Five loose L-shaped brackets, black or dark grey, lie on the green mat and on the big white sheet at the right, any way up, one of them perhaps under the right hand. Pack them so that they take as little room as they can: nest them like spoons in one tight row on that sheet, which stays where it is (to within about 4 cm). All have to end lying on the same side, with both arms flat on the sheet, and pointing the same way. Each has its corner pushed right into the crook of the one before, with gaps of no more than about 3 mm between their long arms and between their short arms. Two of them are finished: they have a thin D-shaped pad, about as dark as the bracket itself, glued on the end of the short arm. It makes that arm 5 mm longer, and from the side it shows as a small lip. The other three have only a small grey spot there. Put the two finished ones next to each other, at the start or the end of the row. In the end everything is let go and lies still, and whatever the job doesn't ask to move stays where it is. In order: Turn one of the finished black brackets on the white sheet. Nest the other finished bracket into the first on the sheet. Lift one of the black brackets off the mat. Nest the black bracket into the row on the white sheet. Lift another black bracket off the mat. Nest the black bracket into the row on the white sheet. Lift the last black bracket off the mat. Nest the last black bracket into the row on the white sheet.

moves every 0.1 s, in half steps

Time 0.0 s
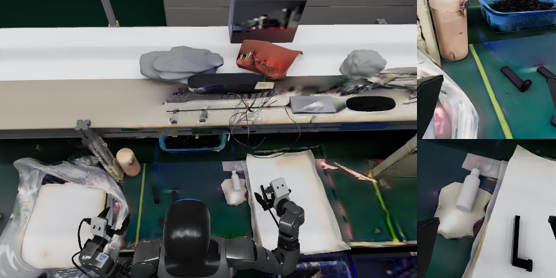C559 R558736334464559572591508540082e566730269 L422740315532526591595493469082e442748255

R511502495498504501500e501498494
R540506477492516506500e502494479
R578506451488534511500e502486457
R613500425486550515500e501476441
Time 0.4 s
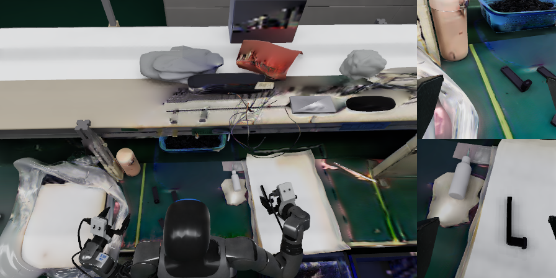C559 R566739328469562572595515528082e566728264 L422740315532526591595493469082e442748255

R633488401486560515500e500468432
R635472385490564514500e497460432
R624456381495564511500e496454435
R601444389500556507500e493452444
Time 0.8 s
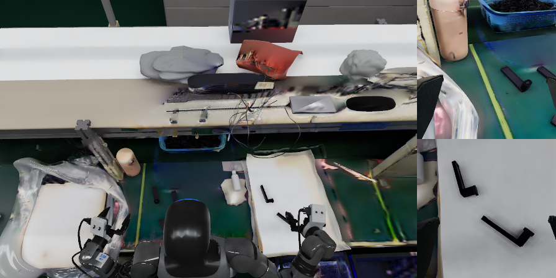C559 R587735308490567574596525491082e565722253 L422740315532526591595493469082e442748255

R577442408504546502500e494458456
R548454440504530499500e496470473
R526472470503516498500e496486488
R512488489502506499500
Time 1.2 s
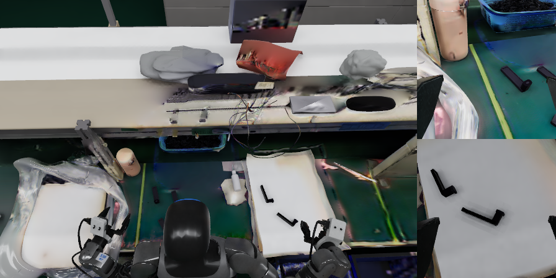C559 R595729298501565576593526476082e565717248 L422740315532526591595493469082e442748255

R505494494
R504496495
R505496497
R505496497
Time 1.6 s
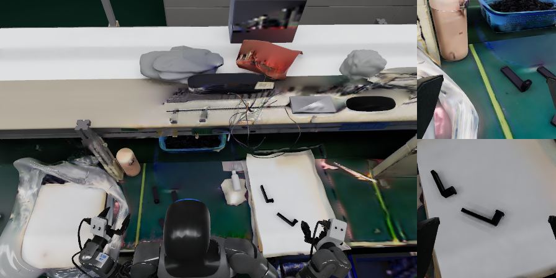C559 R595729298501565576593527476082e565717248 L422740315532526591595493469082e442748255

R504496495
R502498496
hold
hold
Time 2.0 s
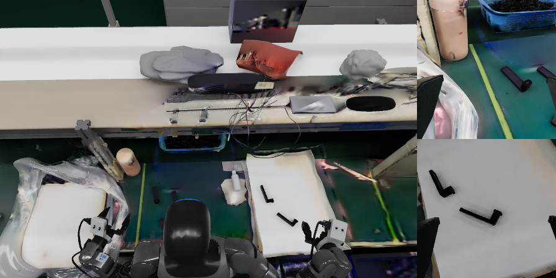C559 R596729298502565576593526475082e565716248 L422740315532526591595493469082e442748255

hold
R499502506e501502502
R494510519498494501500e504502509
R484520540497488502500e511506519
R470530562495480503500e516506530
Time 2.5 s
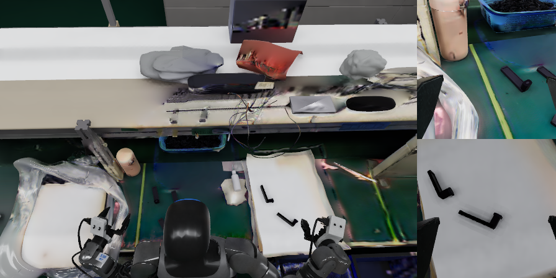C559 R595730301501566575594524477082e566717250 L422740315532526591595493469082e442748255

R461538578492474503500e517508539
R448542587489470502500e519506545
R440546592487466499500e521504551
R430546589486466497500e519500555
